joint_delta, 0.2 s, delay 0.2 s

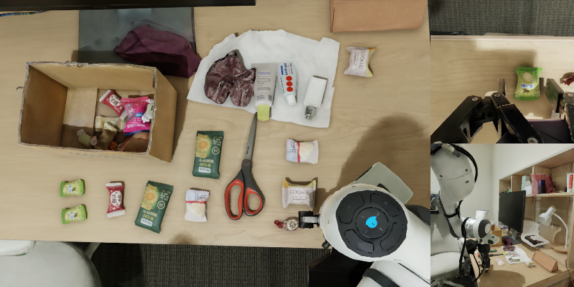R joints -59 33 57 -140 -57 147 55, 462 39 28, 1 -2 -100, 15 99 -1, 51. Camera 469 132 868, 19 12 -97, -14 -98 -15

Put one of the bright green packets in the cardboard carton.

R515519479503483511509501
